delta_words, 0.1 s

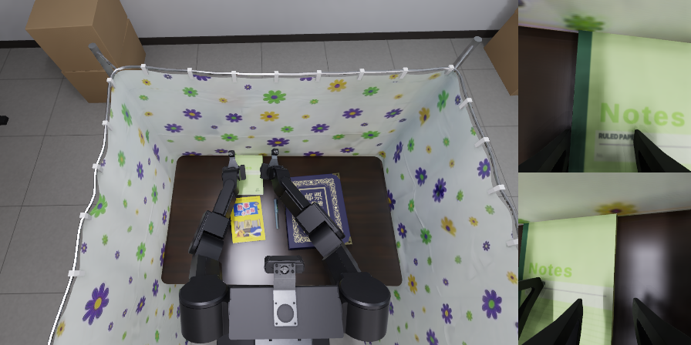R 13 1237 553, -35 79 51, 93 36 7, 39. L -124 1271 560, 5 86 51, 99 -9 6, 50. Camera 1289, -1 92 40, 100 1 0

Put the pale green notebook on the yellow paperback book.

R right 0 close 1 L left 1 down 4 near 3 tipnear 1 open 1
